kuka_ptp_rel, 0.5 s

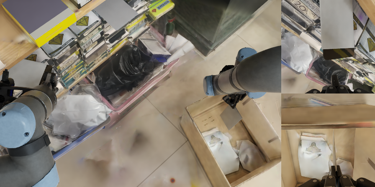R joints -96 -163 -88 -37 89 -21, 535 -504 228, -30 1 -95, 24 -97 -8, 5. L joints -85 -87 -135 -12 81 -64, 518 177 757, 59 -10 -80, 72 -38 58, 0. Camera 124 10 1556, 38 -8 -92, -20 -98 0

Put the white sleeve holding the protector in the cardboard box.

R: PTP_REL {A1 0.01, A2 -1.46, A3 1.09, A4 0.37, A5 0.00, A6 0.01}
R: GRIP(0.3)
L: GRIP(0.4)
